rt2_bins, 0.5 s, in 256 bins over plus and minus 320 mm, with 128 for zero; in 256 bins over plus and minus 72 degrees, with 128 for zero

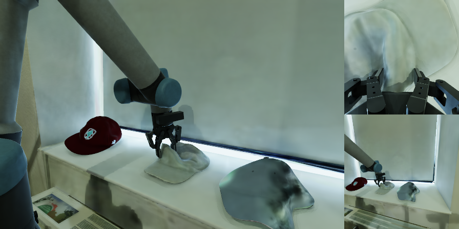R 495 -95 50, 6 -8 -99, -76 65 -10, 48. Camera -155 -390 339, 90 38 -20, 39 -92 0

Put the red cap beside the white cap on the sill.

0 128 128 128 129 129 128 0
